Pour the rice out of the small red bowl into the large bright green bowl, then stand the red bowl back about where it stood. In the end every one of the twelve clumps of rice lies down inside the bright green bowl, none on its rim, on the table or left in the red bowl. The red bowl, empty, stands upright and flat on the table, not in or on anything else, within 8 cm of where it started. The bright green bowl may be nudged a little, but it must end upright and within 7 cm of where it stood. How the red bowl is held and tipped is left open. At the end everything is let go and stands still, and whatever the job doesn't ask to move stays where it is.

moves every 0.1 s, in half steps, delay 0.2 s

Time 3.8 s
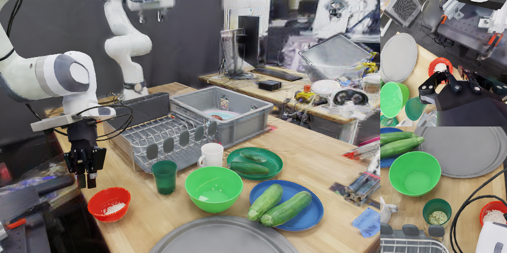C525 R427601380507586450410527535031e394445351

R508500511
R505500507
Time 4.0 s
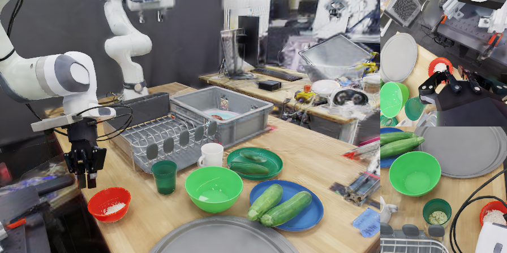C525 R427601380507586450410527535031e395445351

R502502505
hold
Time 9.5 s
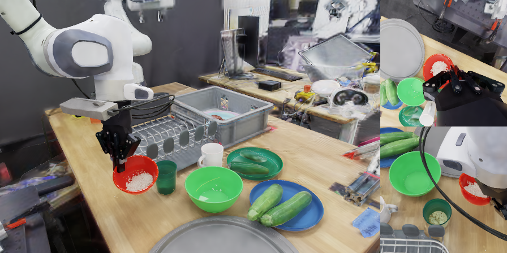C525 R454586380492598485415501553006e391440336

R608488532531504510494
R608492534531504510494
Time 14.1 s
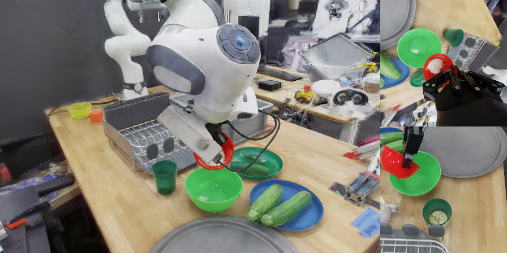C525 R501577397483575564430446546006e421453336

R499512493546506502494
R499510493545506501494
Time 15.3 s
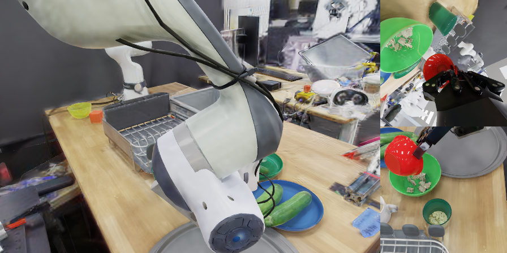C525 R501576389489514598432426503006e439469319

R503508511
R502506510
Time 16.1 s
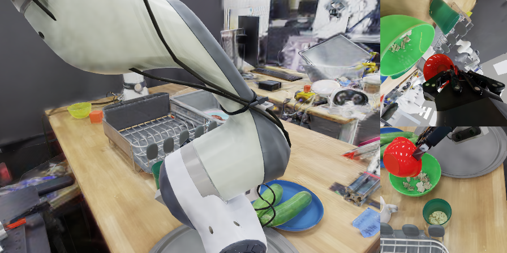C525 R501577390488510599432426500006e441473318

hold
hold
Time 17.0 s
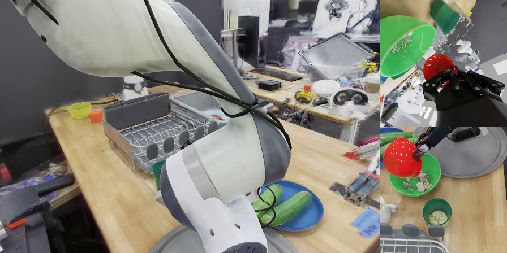C525 R502578390489511599432427501006e441472318

R452494502439500504494
R439492495436498505494
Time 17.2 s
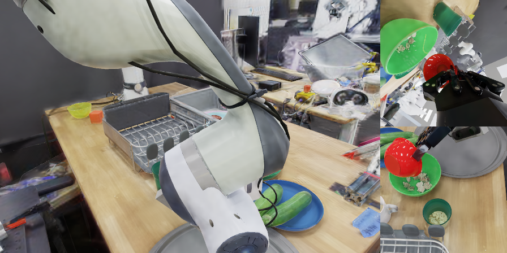C525 R502579390489518598432427505006e440470319

R431492486436500505494
R422494477437500503494
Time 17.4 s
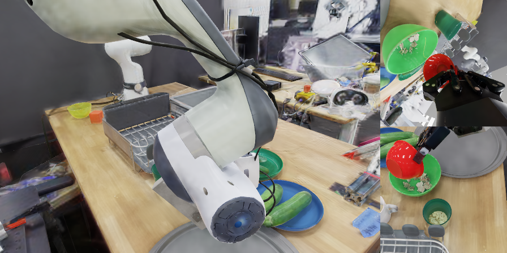C525 R499580391487534593431429516006e434463323

R417496470438500501494
R409498466438498501494
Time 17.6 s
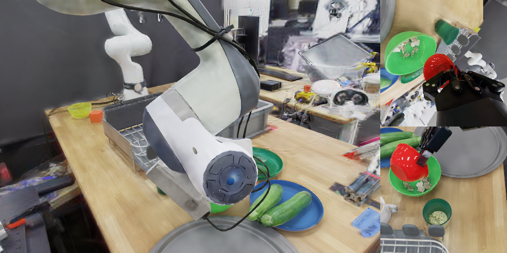C525 R496579391486544589431431523006e429459325

R408500465439496500494
R405500466440496498494
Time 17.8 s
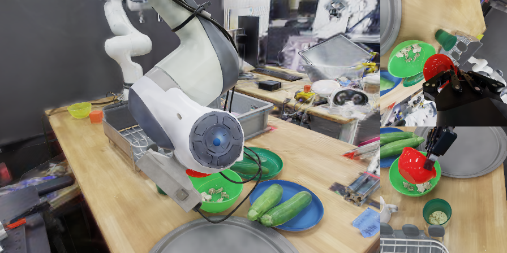C525 R489580389484559579430436533006e421453329

R402500467441494496494
R400500468442494494494
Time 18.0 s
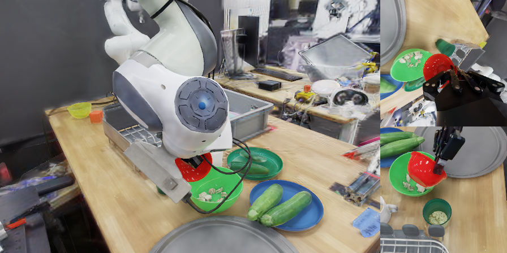C525 R485581388482567572429440538006e416450330

R400500468443494493494
R399502469443494488494
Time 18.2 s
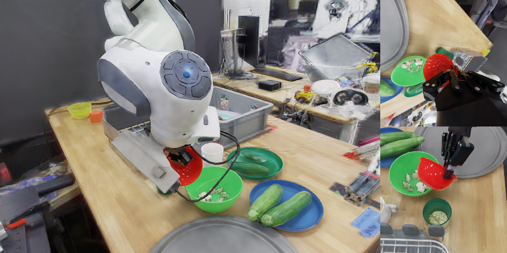C525 R478582386479576561428446543006e410446332

R399504472444494486494
R399508476445494485494
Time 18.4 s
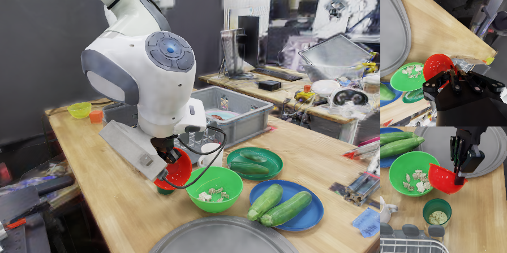C525 R469583384478586546425455548006e403443333

R400510479448494484494
R406516482448494482494
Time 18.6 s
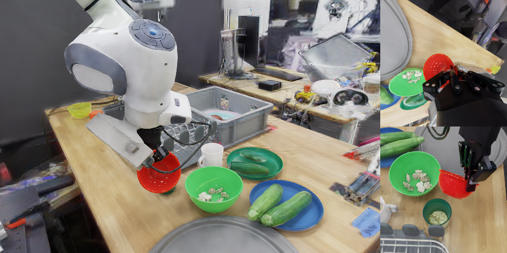C525 R463584383478591535422461550006e398442333

R409518484449494480494
R416524488450494478494
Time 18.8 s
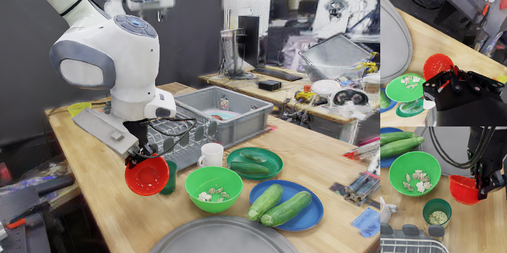C525 R456586382479595521419470551006e393441334

R421530490453494478494
R430536495454494476494
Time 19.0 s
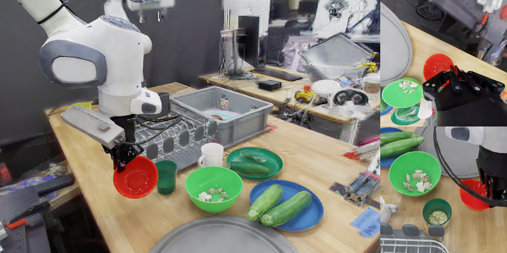C525 R448588381481598507416480551006e390440334

R437542499456494477494
R447550502458492478494
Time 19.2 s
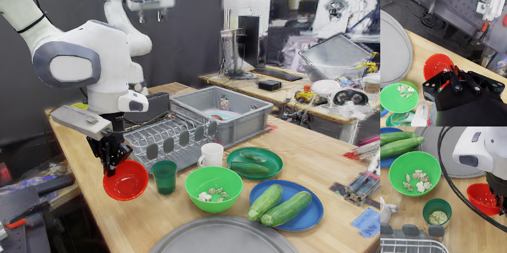C525 R441592379487598489413494549006e389440336

R452558504457492479494
R462562503457494479494
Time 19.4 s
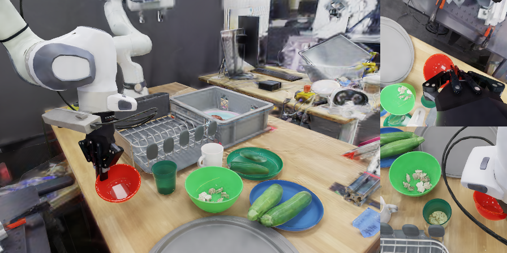C525 R438594379492598480412502547006e389440337

R474560507457494479494
R486546513470498484494
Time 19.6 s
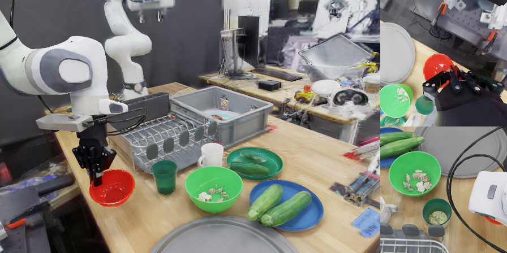C525 R434598378498595468410512542006e392441341

R493542514479500489494
R498538512483500489494
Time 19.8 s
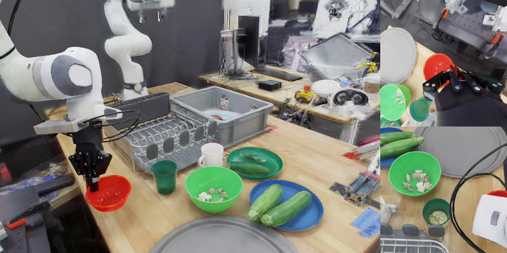C525 R431602377504590456410522537006e398444346

R503528508489502492494
R501526507493504492494
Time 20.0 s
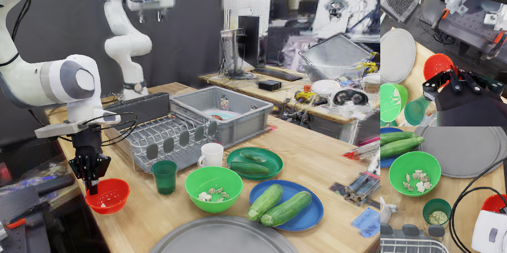C525 R430605378506588453410524535006e401446349

R501524507497504494494
R502522505498504495494
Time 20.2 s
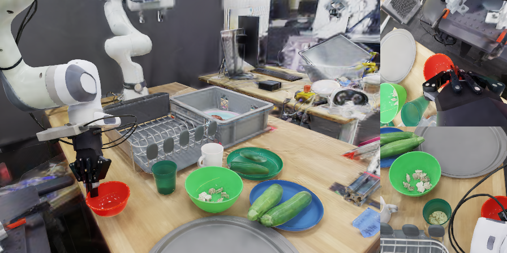C525 R430607378507587451410526534006e404448351

R502522505498504495494
R502522505499504493494
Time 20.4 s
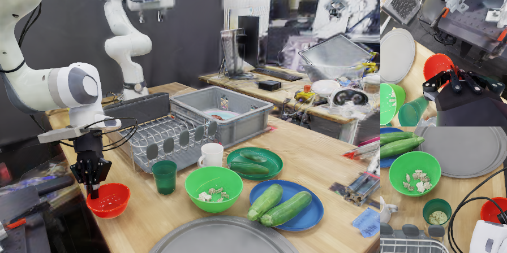C525 R430608378507586450410526534006e405449352

R501524507501504494494
R501522507501504494494
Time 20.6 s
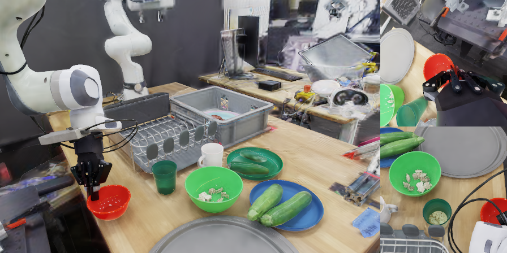C525 R430610378507586450410527534006e407450353

R500516509501504494494
R500512509503504495494
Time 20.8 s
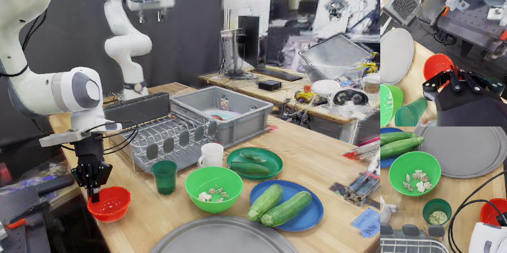C525 R430611378507586449410527533006e408451354

R500508509503502495494
R502506510503502495494
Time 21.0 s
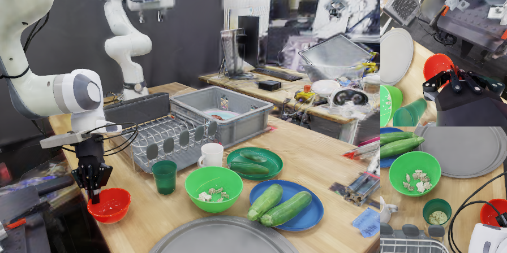C525 R430612378507585449410527534006e408452355

R502504510503502495494
R500504509503502495494
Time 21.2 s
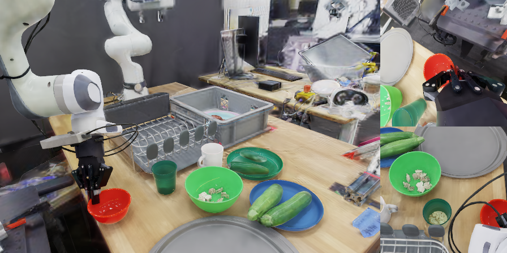C525 R430612378507585449410527533006e409452355

R500504509503502495494
R500504504
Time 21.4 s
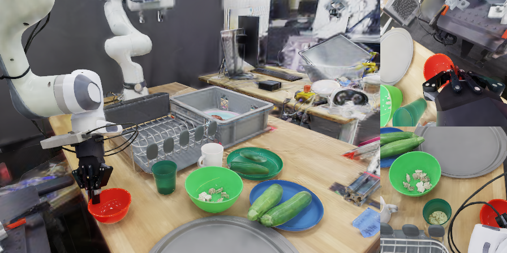C525 R430612378507586449410528534006e408452355

hold
hold
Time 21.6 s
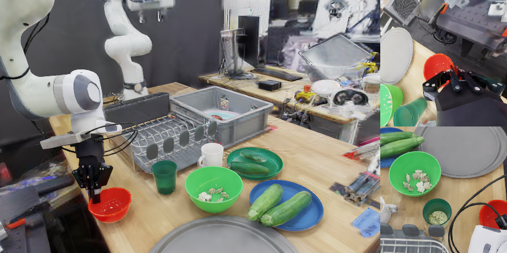C525 R430612379508586449411529534006e408452356

hold
hold
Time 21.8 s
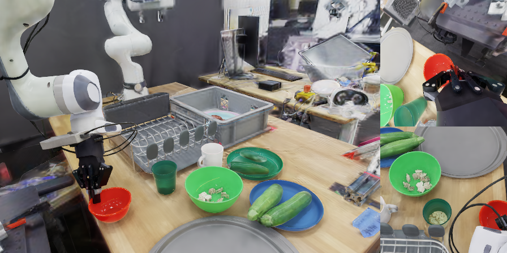C525 R430613379509586449411529535006e408452356

hold
R498500499502500501525
R498500499502500501525
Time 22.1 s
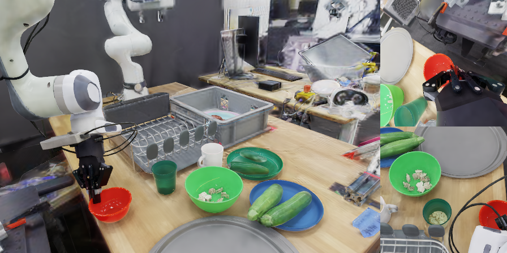C525 R430613379509586449411529535006e408452356

R498500499500500500523
R497500496500500500514
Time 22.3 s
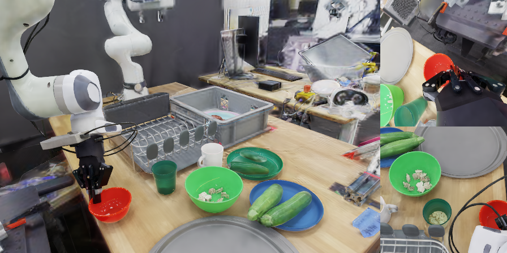C525 R430613379509586450411529535012e408452356

R497500496500500500506
R497498496
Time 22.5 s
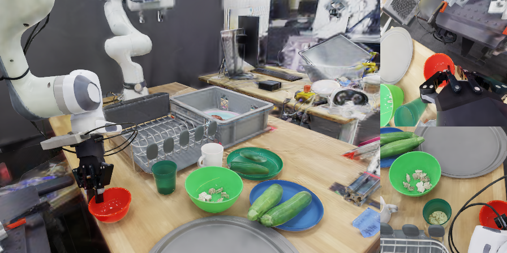C525 R430613379509586450411529535031e408452356

hold
hold
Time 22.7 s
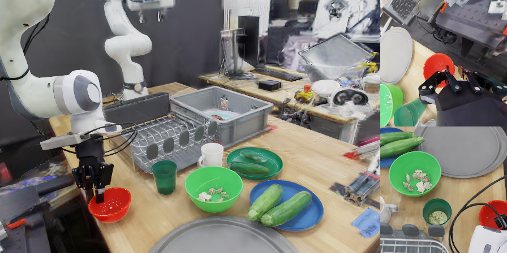C525 R430613379509586450411529535031e408452356

hold
hold
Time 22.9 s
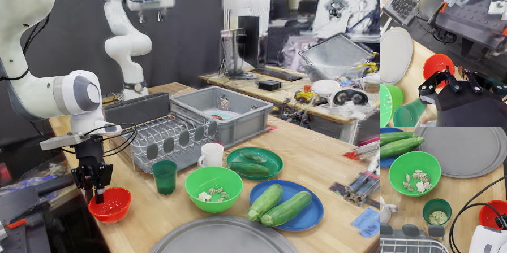C525 R430613379508586450411529535031e408452356

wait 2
R498484504
R495470509
R489430517
R482392522
R484356518
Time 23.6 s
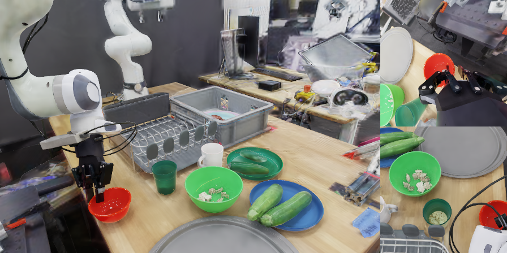C525 R430612380509586450411529535031e407451355

R487334511
R489372499
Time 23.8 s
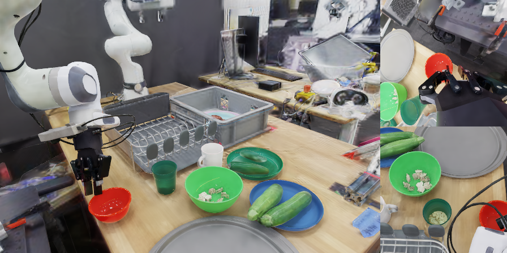C525 R429606383508587451412529537031e402448353

R489418490498496504500
R487462486497496505500
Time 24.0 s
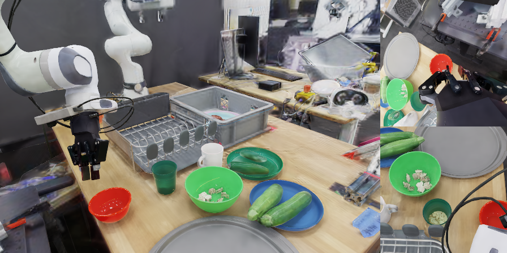C525 R429592385509587451412531537031e392443347

R484488487495498509500
R484498492495498509500
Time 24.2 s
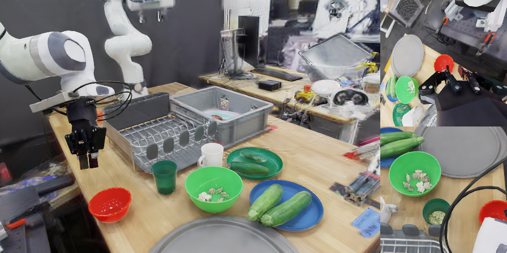C525 R429588384511587451413532537031e388441344

R487498495495498509500
R489496499496498507500
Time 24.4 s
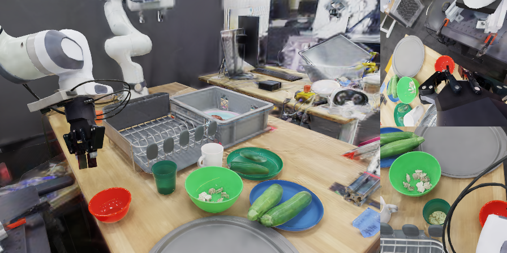C525 R429588384511587451412532536031e387441343

R495496502
R497496505
